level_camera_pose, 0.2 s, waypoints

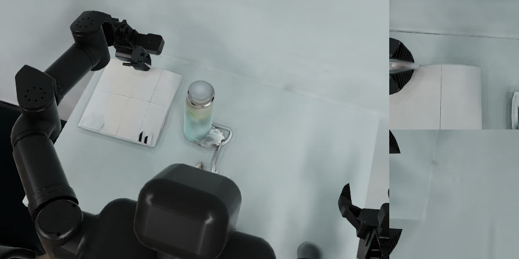R 411 1053 487, 7 25 96, 100 -2 -7, 94. L -154 1194 959, 29 93 21, -29 30 -91, 9. Camera 2011, 0 86 52, 100 0 0
R603763372507525596600498493094 L461798490529593521471530409009

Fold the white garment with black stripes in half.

L462799490529593521471530409000
